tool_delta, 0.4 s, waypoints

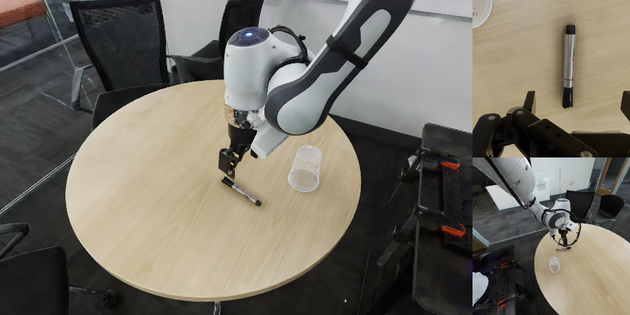R 13 542 508, -2 100 5, -66 3 -75, 88. Camera 658, -1 71 71, 100 1 0

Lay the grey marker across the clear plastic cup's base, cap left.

R492507517497505498499
